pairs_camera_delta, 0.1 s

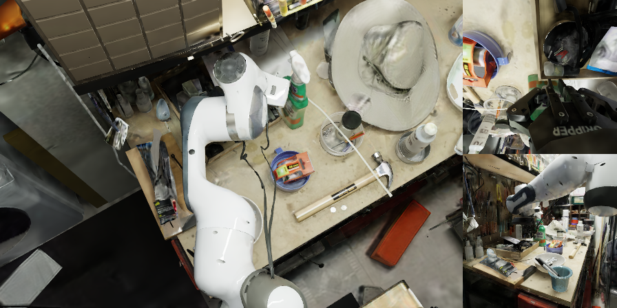R 99 -129 1286, 30 13 95, -48 -83 27, 20. Camera 1273, 0 -30 -95

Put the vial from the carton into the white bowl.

position x=+1 y=-9 z=+9 rotation rx=+0.9 ry=+0.7 rz=-1.3 grip=+1
